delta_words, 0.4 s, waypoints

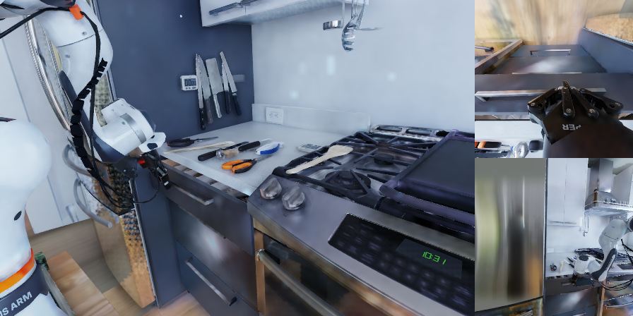R -285 403 868, 29 93 23, -63 1 77, 0. Camera 318, -2 34 94, 100 6 0

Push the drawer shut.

R right 28 down 7 away 36 tipaway 1 ccw 2 tipright 1 close 1
